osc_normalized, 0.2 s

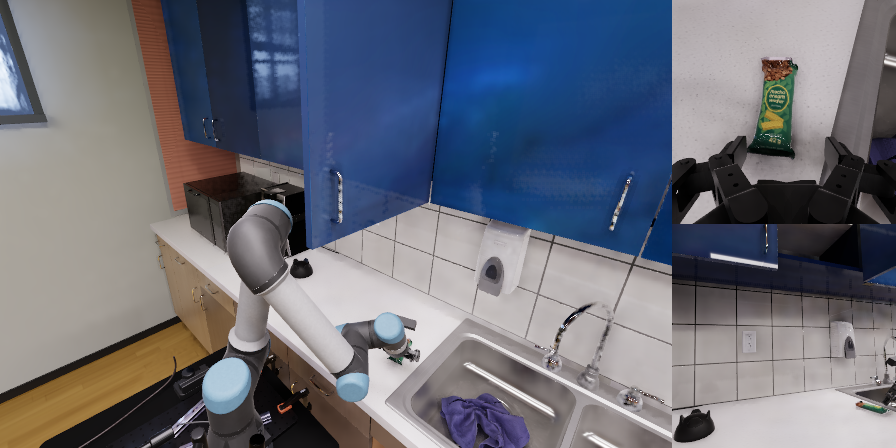R 503 -186 58, 54 18 -82, 32 -95 0, 70. Camera -235 -624 872, 65 65 -38, 71 -71 0

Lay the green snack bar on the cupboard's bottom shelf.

[0.056, 0.040, -0.011, 0.001, -0.001, -0.019, -0.66]
